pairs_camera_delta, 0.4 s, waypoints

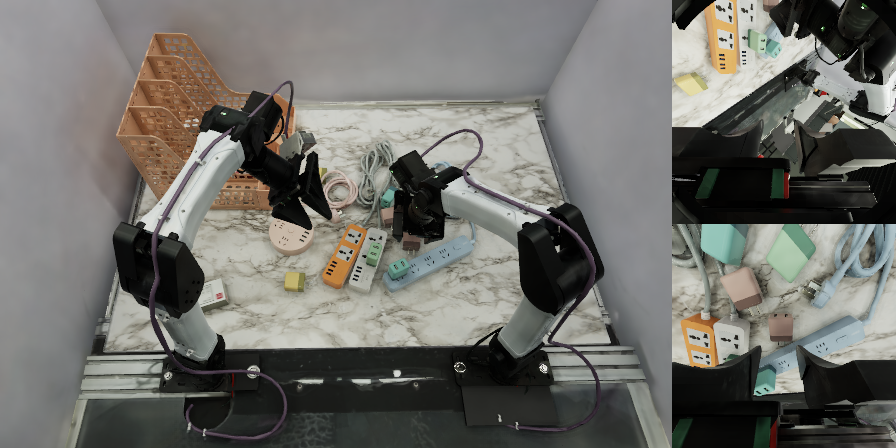R 180 27 1003, 2 20 98, 100 8 -3, 56. L -37 -16 804, 73 46 51, 68 -37 -64, 51. Camera 948, 0 -50 -87

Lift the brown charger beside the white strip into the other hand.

R: position x=+3 y=-4 z=+2 rotation rx=+1.8 ry=+0.9 rz=-0.5 grip=+1 | L: position x=+0 y=+0 z=+0 grip=-1
